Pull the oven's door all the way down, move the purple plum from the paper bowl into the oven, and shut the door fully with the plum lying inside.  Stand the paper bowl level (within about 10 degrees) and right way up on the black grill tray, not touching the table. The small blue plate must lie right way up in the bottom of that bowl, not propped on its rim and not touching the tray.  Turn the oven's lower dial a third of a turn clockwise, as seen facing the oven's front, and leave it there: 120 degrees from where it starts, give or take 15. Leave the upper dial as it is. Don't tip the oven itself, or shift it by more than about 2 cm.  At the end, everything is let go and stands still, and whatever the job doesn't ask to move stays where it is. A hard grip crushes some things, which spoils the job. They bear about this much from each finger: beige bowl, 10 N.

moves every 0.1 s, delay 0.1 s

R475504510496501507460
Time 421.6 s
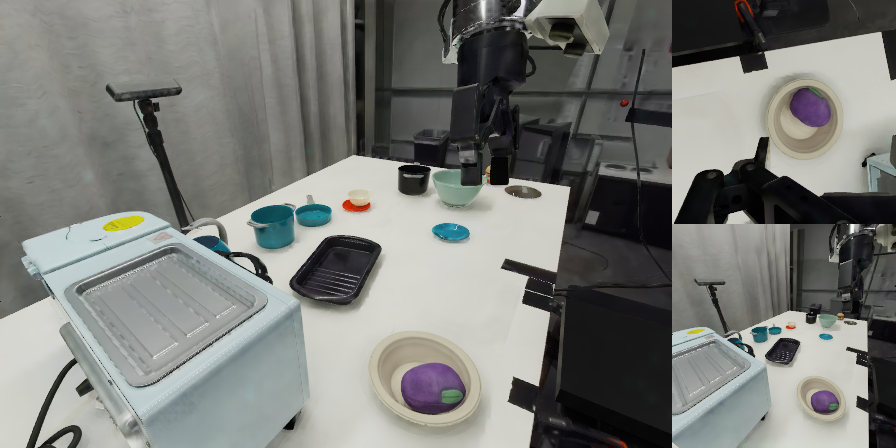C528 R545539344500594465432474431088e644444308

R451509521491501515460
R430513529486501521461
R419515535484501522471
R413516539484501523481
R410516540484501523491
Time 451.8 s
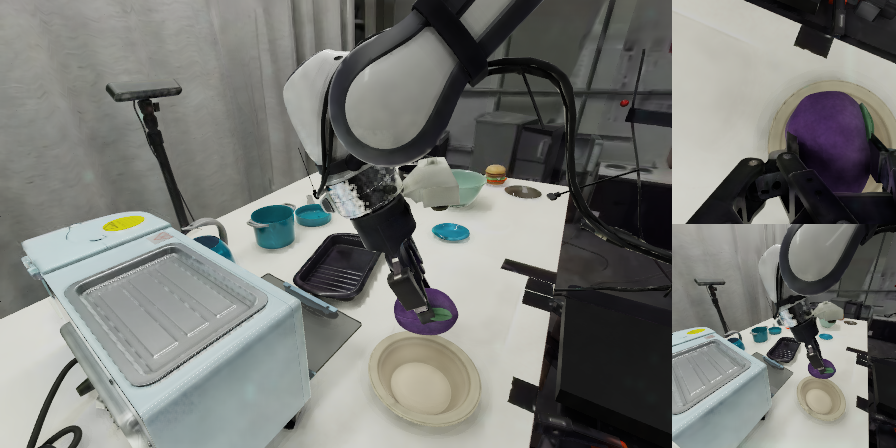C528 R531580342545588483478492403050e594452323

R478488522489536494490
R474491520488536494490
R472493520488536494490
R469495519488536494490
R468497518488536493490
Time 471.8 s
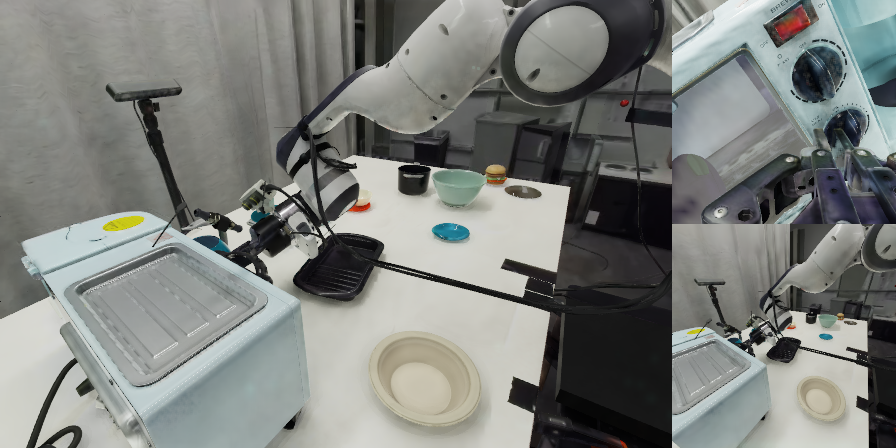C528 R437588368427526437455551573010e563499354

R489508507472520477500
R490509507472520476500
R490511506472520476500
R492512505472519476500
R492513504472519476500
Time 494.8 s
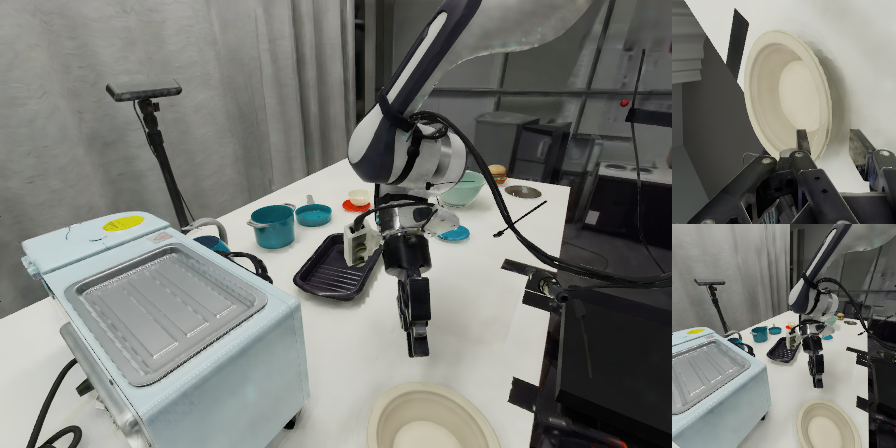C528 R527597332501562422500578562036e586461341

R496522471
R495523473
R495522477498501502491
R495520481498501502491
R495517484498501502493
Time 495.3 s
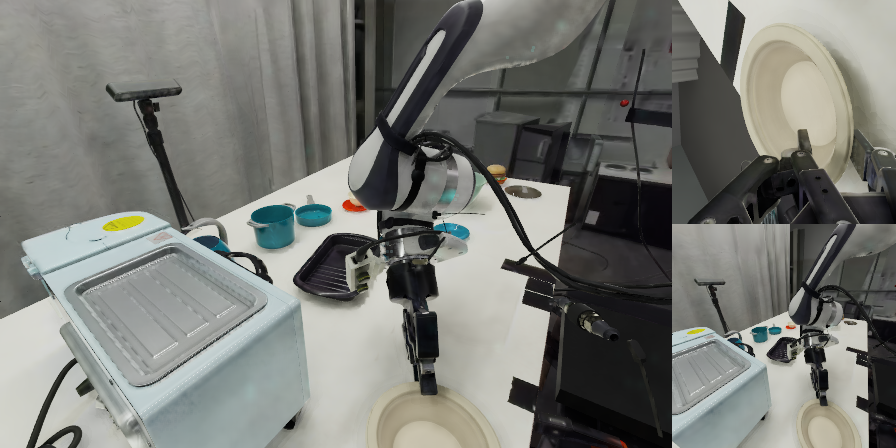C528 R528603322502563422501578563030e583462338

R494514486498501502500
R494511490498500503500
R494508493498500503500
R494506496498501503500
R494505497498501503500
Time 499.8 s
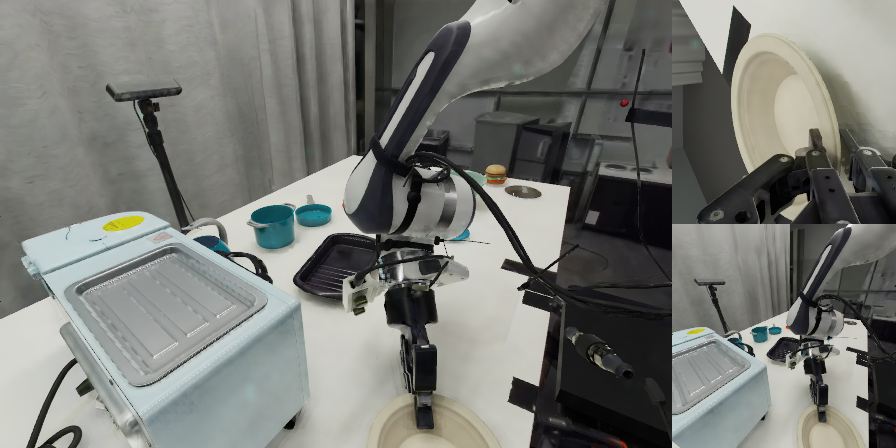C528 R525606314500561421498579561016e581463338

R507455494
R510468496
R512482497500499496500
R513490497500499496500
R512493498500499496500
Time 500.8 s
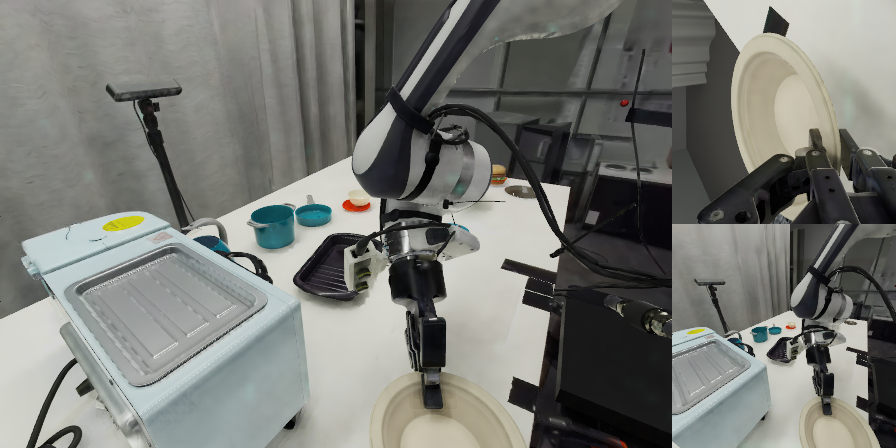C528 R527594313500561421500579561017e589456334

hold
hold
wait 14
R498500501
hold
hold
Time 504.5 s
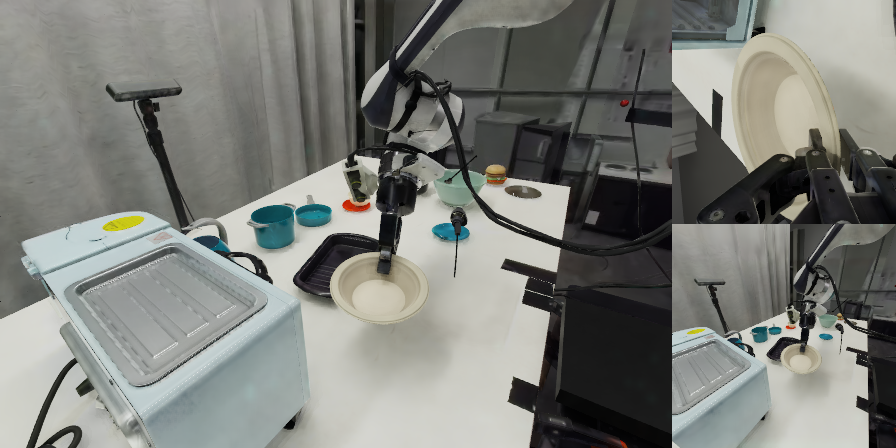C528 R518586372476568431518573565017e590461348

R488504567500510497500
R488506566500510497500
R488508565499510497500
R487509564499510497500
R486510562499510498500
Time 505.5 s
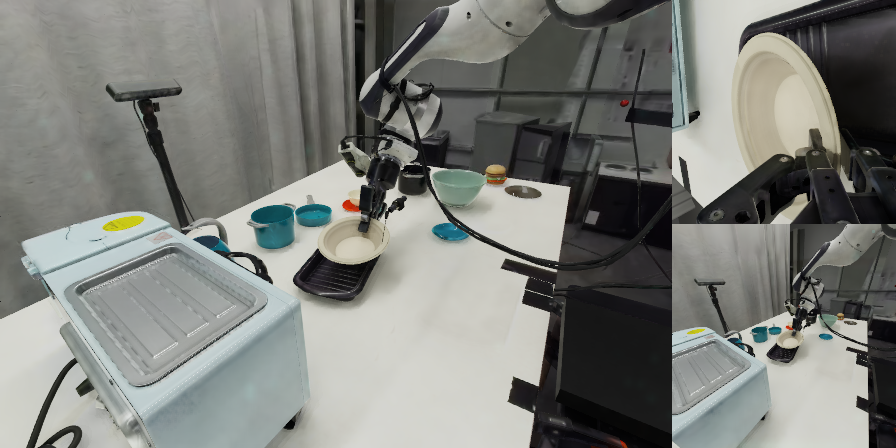C528 R512592419465573442537568563017e585480367

R490501511497503501500
R491498504497503501500
R493496502497503501500
R494495501497503501500
R495496501498502501500
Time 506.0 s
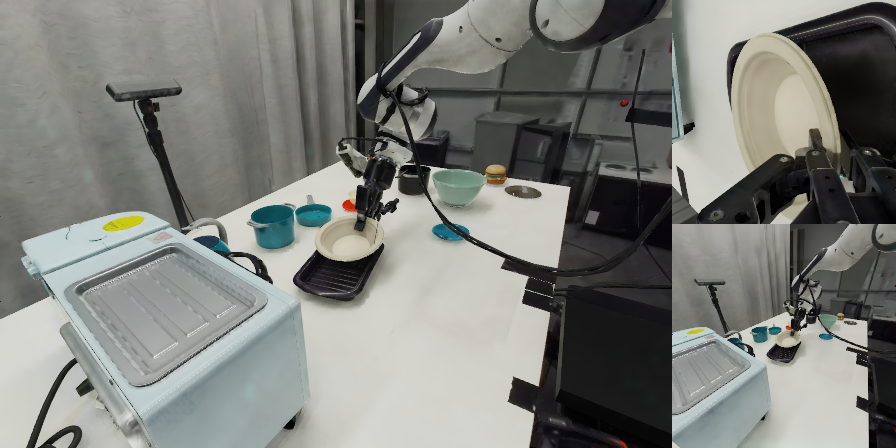C528 R510594423464573442538568562017e584485370

R498498501
hold
hold
hold
hold
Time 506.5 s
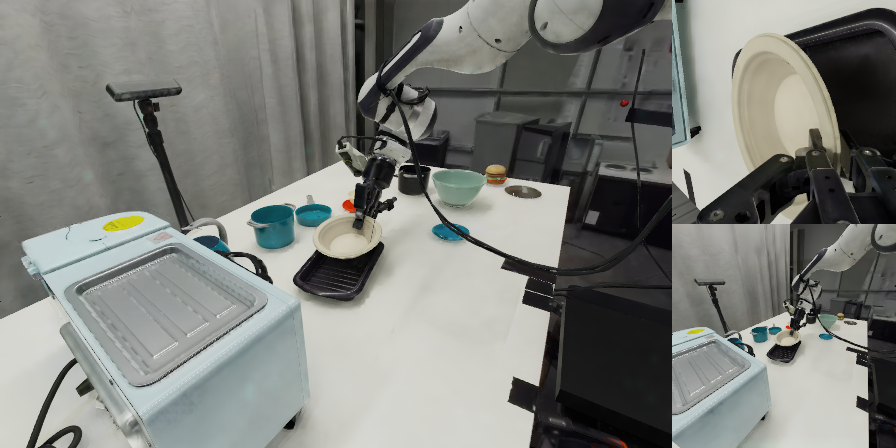C528 R510593424462572442539569560017e584486371

hold
hold
hold
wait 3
R495507491500501500500
R490514482
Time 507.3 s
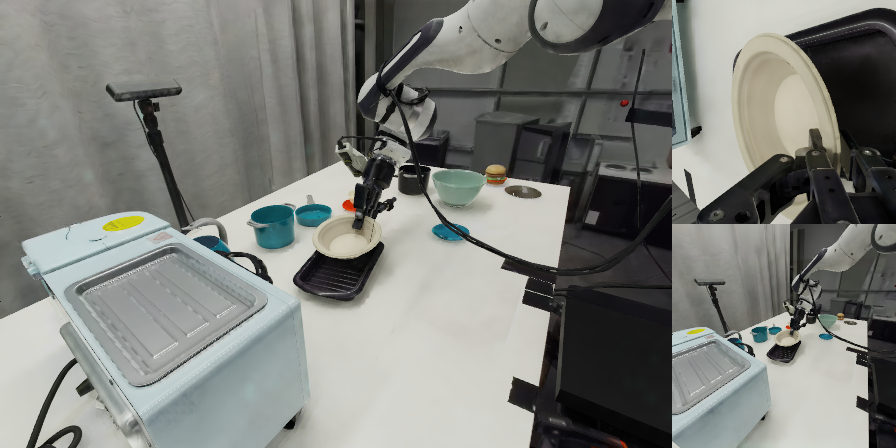C528 R509593423462572441539570560017e584486370

R486521475500503500500
R486526472501504499500
R490526476502503499500
R494524482502502499500
R498521489
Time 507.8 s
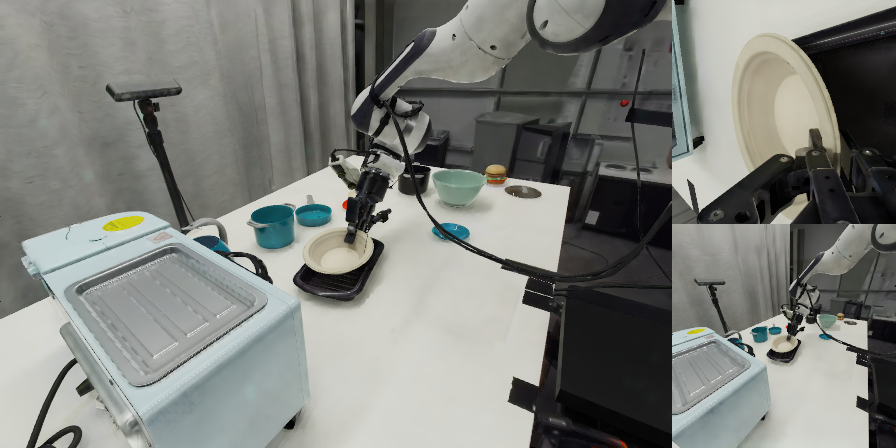C528 R504599416461570441540571558017e581486369

R501520494
R502515497
R502510498
R502507499503500500508
R501504499503500500508
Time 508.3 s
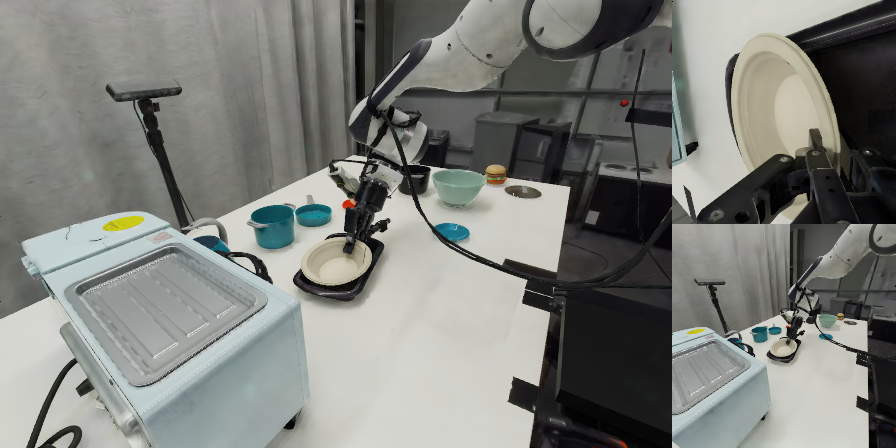C528 R504604414461570441541571557017e580488369

R501504499503500500506
R501504498
R502504498
R502502497
R503500498
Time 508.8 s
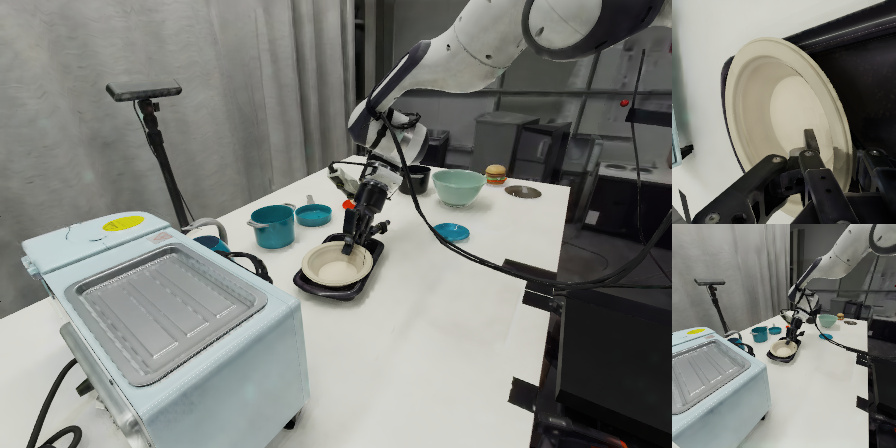C528 R503605414461572442541570558024e580488368

R503498499
R502496500
R502496500
R504490505
R508485510
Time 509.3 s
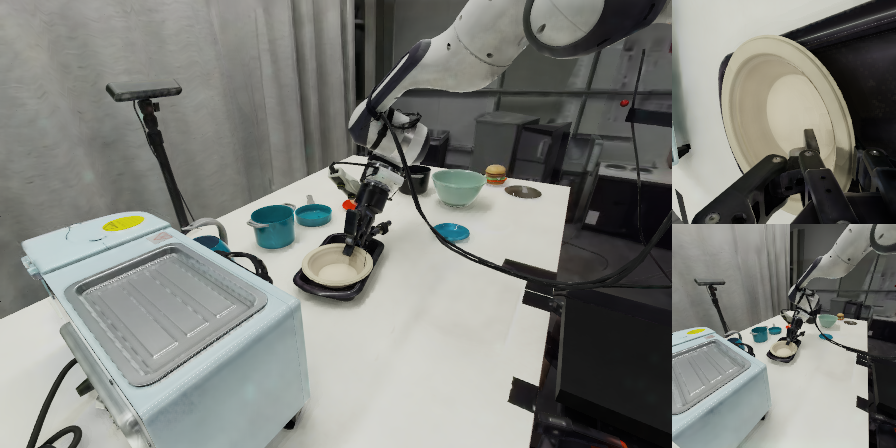C528 R504605414461572443541569559024e580487368

R511480514
R513477515
R514474514
R514472514498498500500
R513466513498498499500
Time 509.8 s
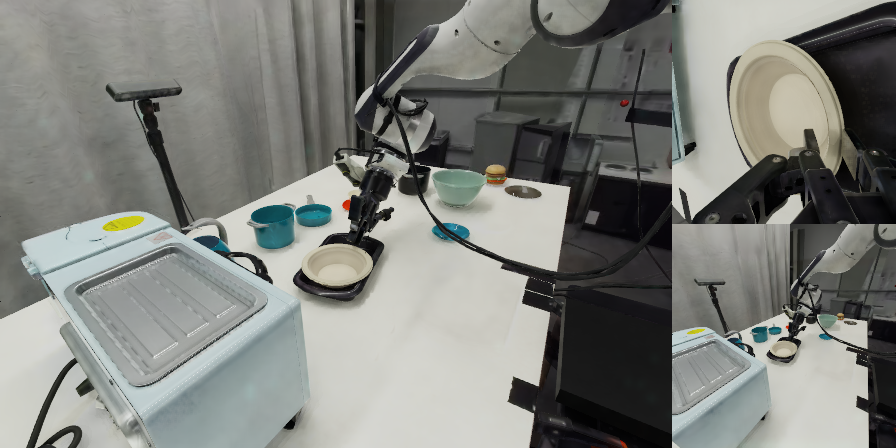C528 R507598419459572445541569560024e582484367

R512462512498497499500
R509471508498497498500
R507483504498498497500
R505495502497498496500
R505502500497498496500
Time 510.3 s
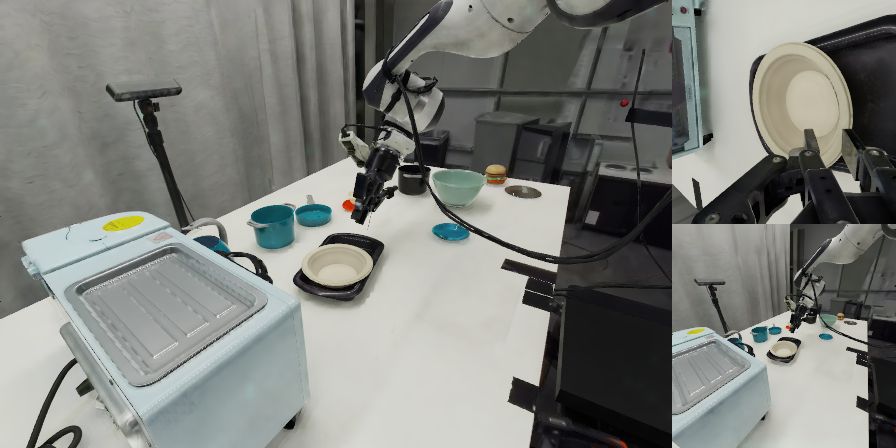C528 R509587423457571445539570560024e585479367

R505503500497499496500
R505504501498499496500
R503503502498499496500
R500502503
R498502503
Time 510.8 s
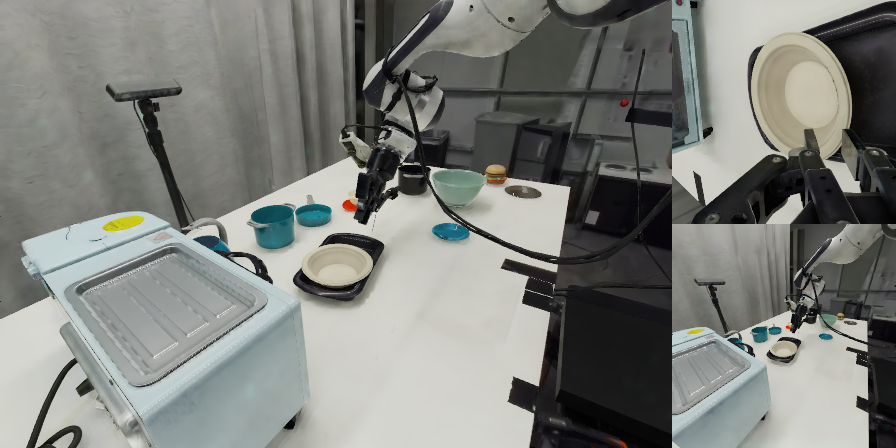C528 R511587422460572443541569559024e585479367

R497502503
R498502502
hold
hold
hold
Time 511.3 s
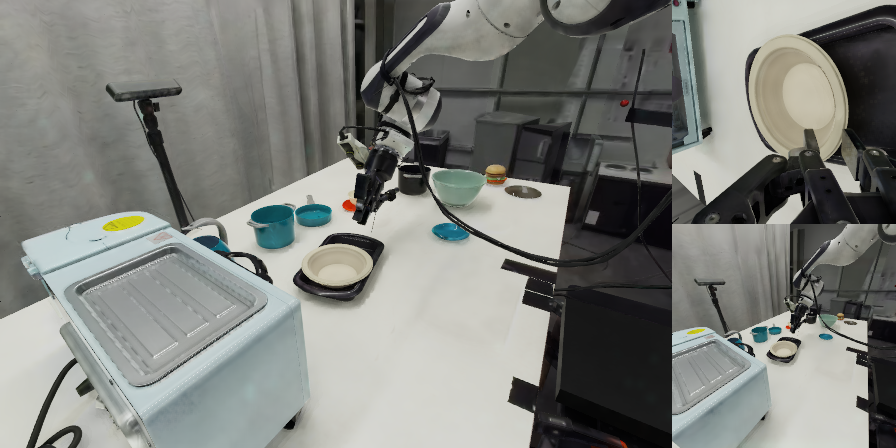C528 R510588423461572442541570559024e585481369

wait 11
R521502511504489500508
R541505524507478500508
R556507537510470501507
R561510547511466502500
R561514550511464502500
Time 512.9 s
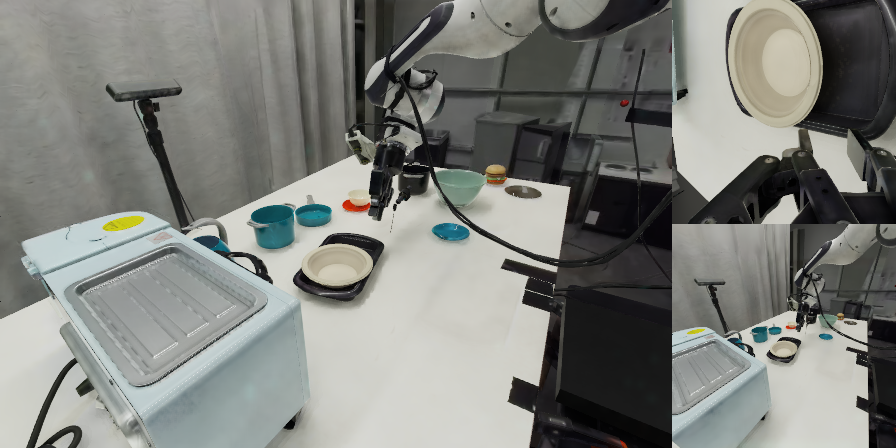C528 R522587428474576441529565571033e587483371

R559517549511462501500
R557518548512461501500
R556518548512461500500
R556517547511461500500
R556515547511461500500
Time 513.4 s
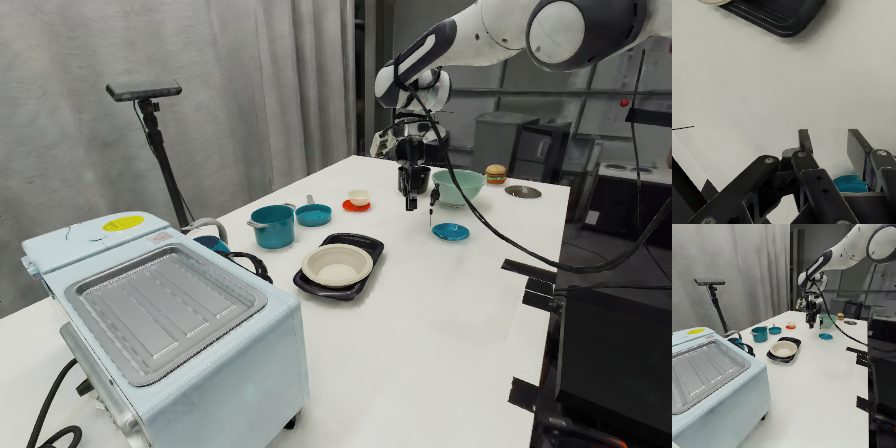C528 R548591446500585447494553585033e589490377

R556514546510461501500
R555515547511462501500
R536512534508472502500
R518510519505483502500
R505508508502490502500
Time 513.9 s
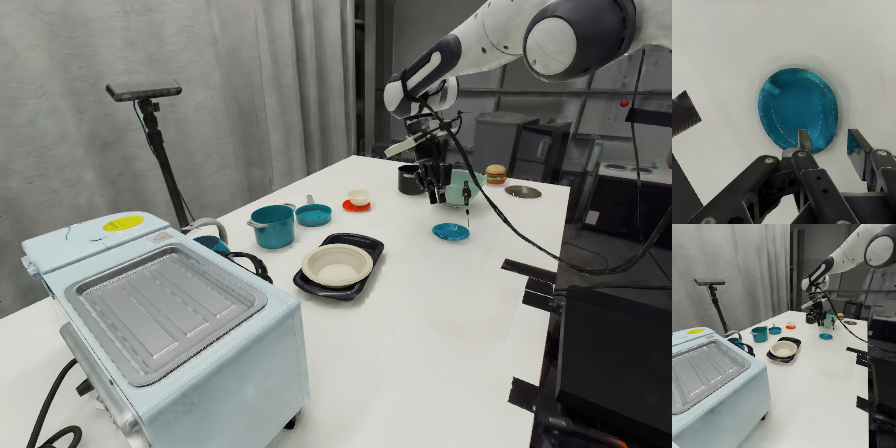C528 R568594461519590462460543581033e590492379

R500507503501494501500
R498506502501495501500
R498506502501496501500
R498506501501497501500
R499504501
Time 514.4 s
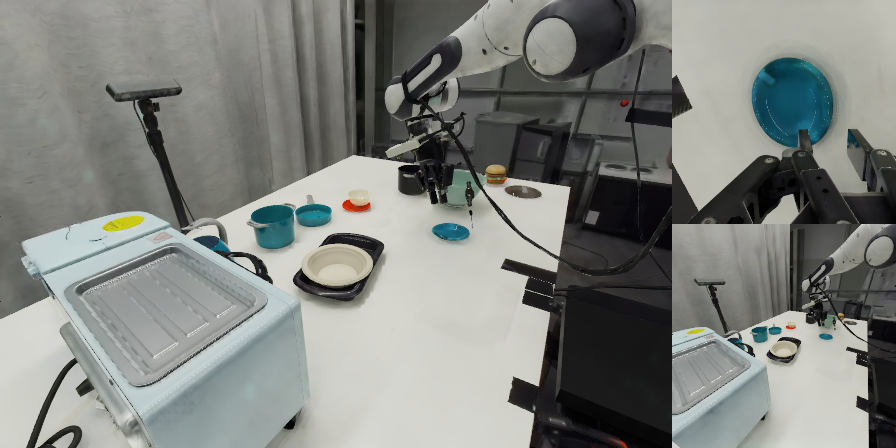C528 R569595462520591464455542579033e590492379

R500503501
hold
hold
hold
hold
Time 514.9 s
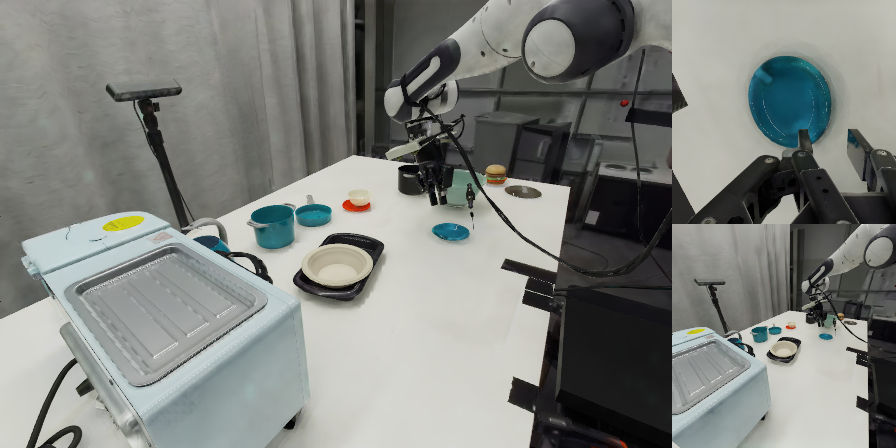C528 R569596462521591464454541579033e590493379

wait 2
R500512494
R501524488
R502532484
R503535482
R502528484
R501521487
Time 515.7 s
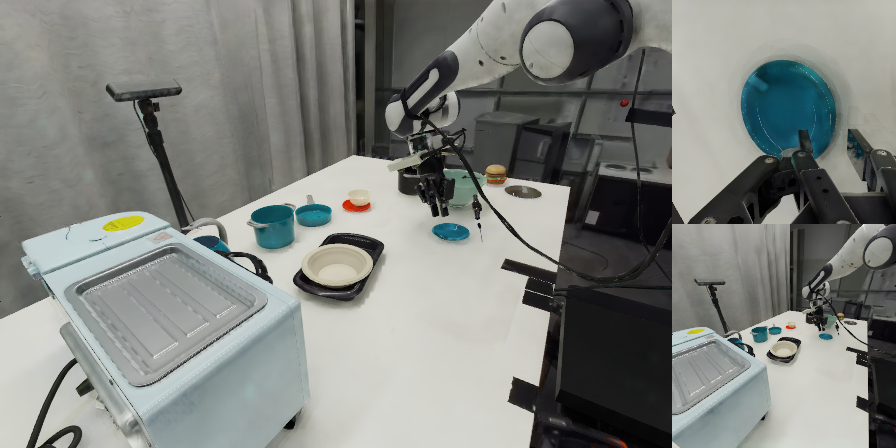C528 R570605459522591465454541579033e588493378

R501512489
R501505489
R500501491
R499498492
R499498492
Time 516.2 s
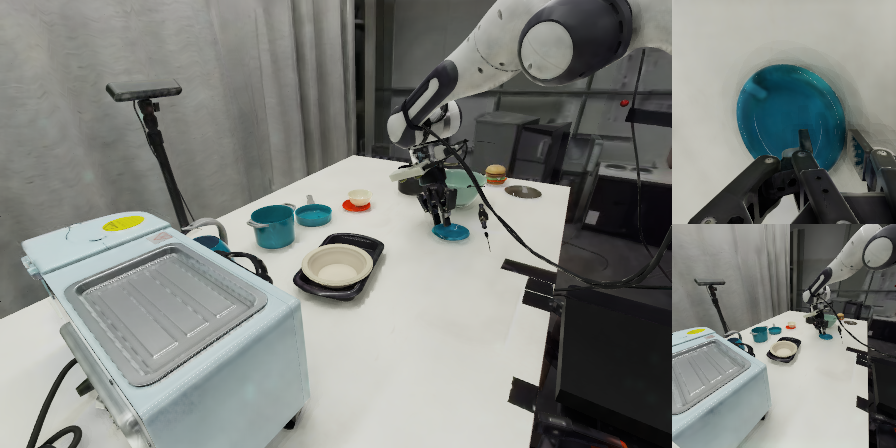C528 R572609457522591465454541579033e588493378

R499498493
R498498493
R498498493
R498498494
R498498495
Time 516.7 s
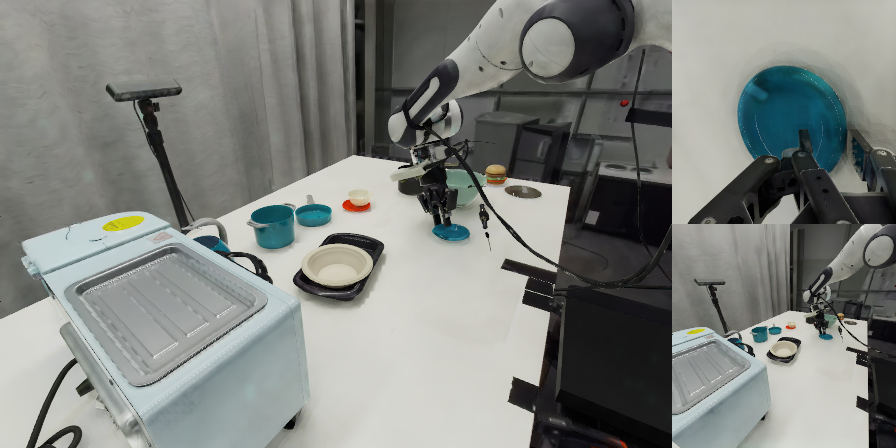C528 R572609456521591465454541579033e588492377

R499498497
R499498499
R499498501
R499498502
R499499502
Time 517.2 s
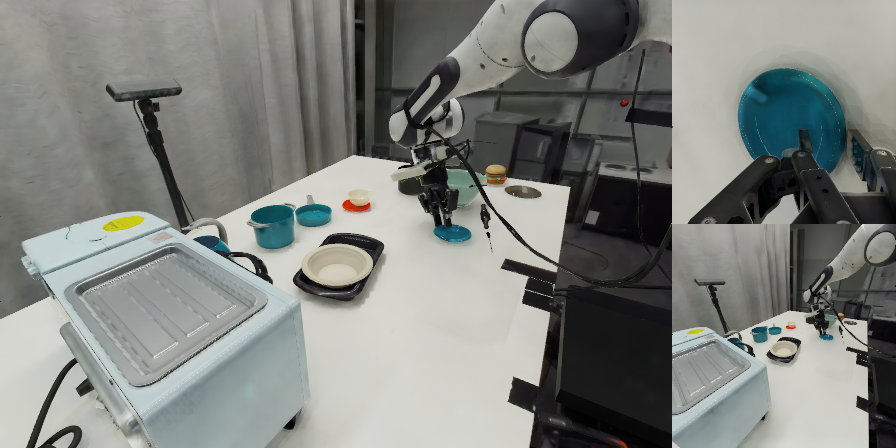C528 R571609455520591464454541579033e588491377

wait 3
R500502500
R501504499
R501505498
R502507497
R502506498
R501505498
R499506501500500500468
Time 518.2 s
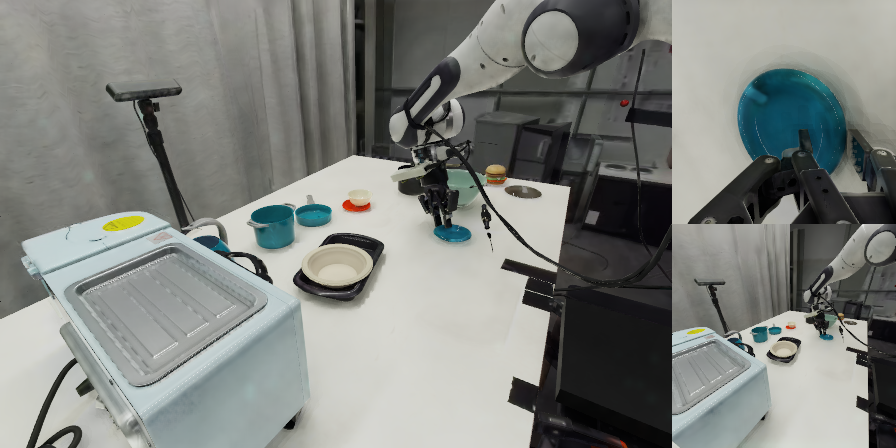C528 R572609454520591464454541579033e588491377

R498507504500500500468
R498507504500500500470
R499507504500500500480
R499491504500500500486
R499476504500500500486
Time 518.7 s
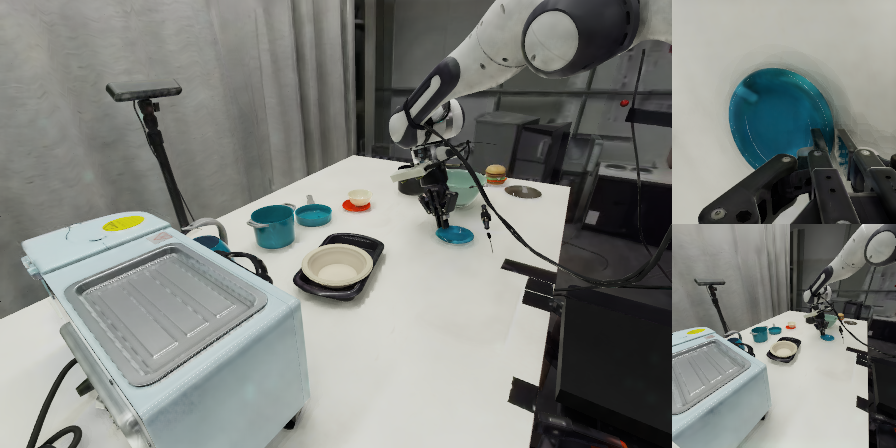C528 R571610454520591464454541579014e588490377

R499461504500500500486
R500449502
R502458501
R504473499
R506488498499499496490
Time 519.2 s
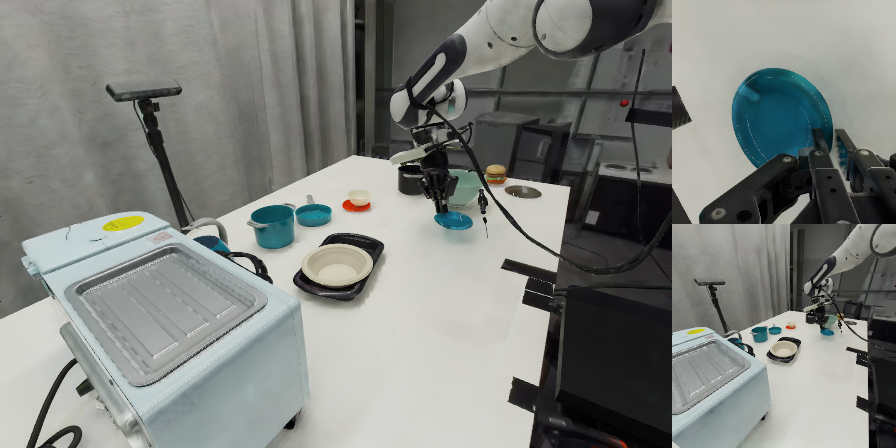C528 R570597456517592465454539580013e589485375

R507498498498498496490
R507501498498498496490
R507501499499498496490
R506501500499499496490
R504501501500499497490
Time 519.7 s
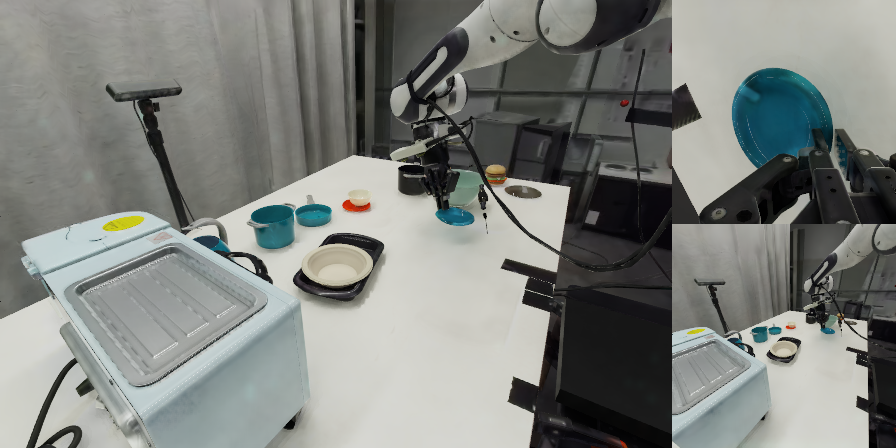C528 R570596455518592464453540579013e590484374

R502501502
R500500503
R500500503
R499499503
R499500502
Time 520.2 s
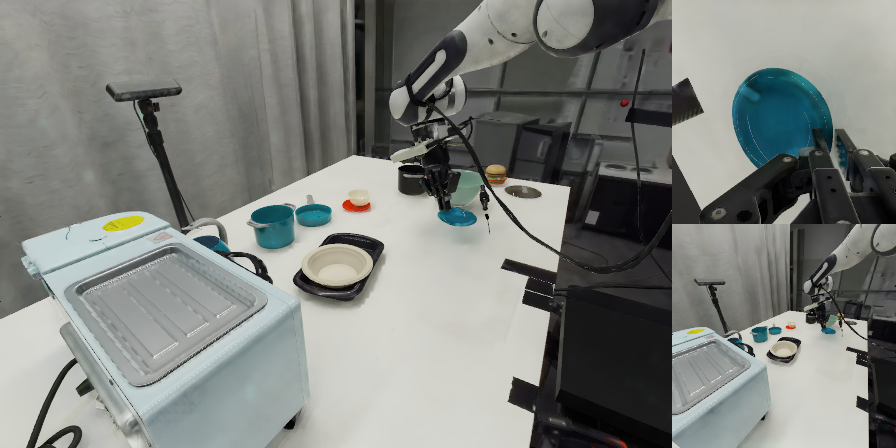C528 R571596455521591464453541578013e589485374

hold
hold
hold
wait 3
R482488489500498500490
R464476479500494500490
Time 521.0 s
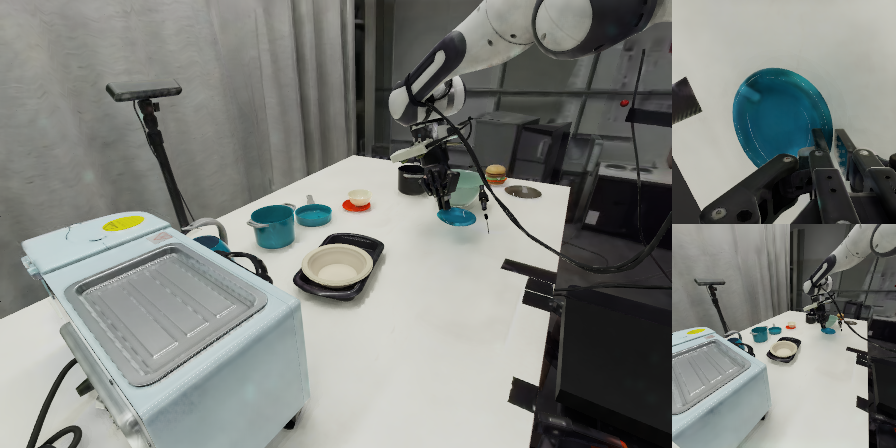C528 R571596455521591465453541578013e589485374

R447468469500492500490
R438463462501490500490
R436465459501489500490
R438469459500489500490
R440477459500489501490
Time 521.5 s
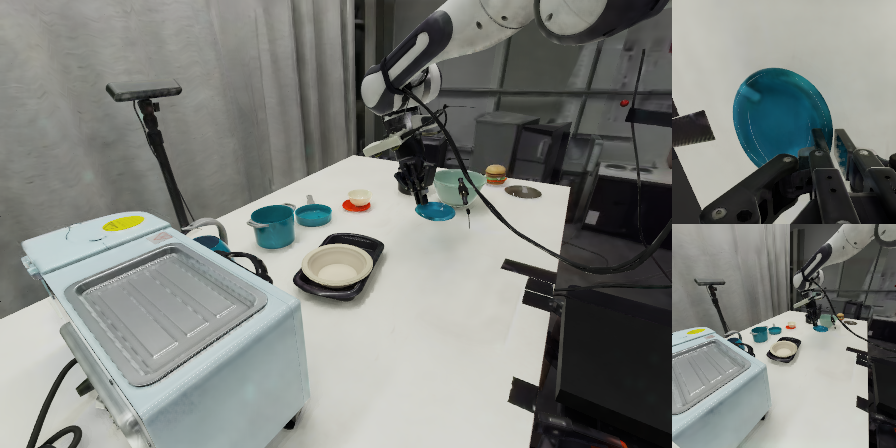C528 R550586445525591467445541572013e583482367

R440483460500489501490
R440489460500488501490
R438493460500488500490
R437497461500488500490
R436501464501488500490
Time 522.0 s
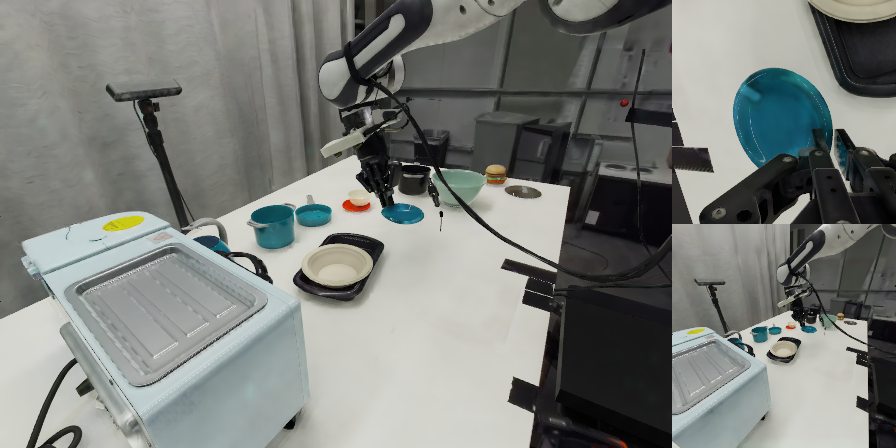C528 R526581429529591471434541563013e577481359

R438509467501488500490
R440515469501488500490
R442521472501489500490
R443525474501490500490
R444528476501491500490
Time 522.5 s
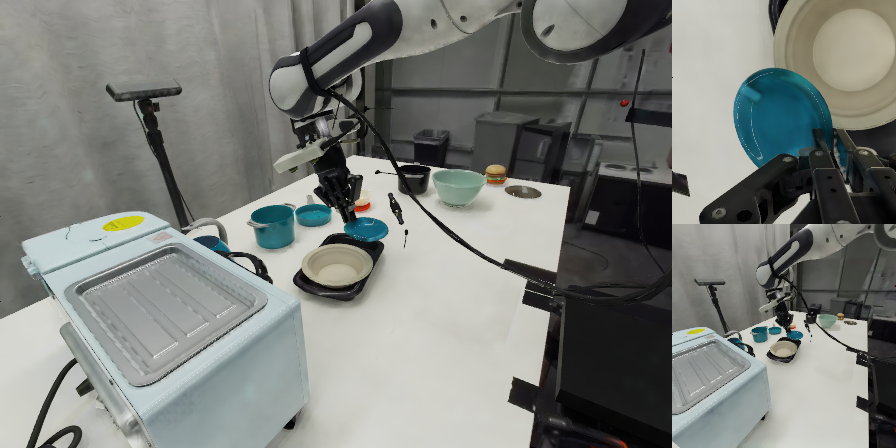C528 R503584414533591476425540552013e568489355

R445530476501491500490
R460522486501493500490
R475514495501496500490
R487506503
R493501506
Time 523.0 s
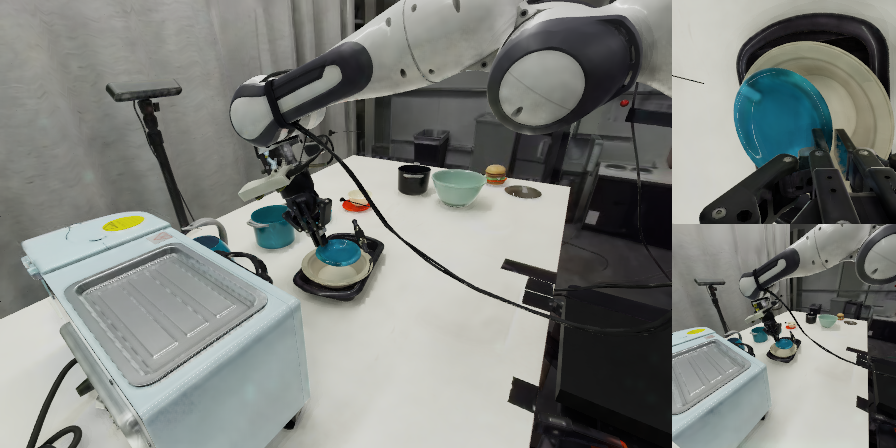C528 R489593406536591479421541545013e561504354

R495498505
R496499504
R497500501
R498501499
R499502498
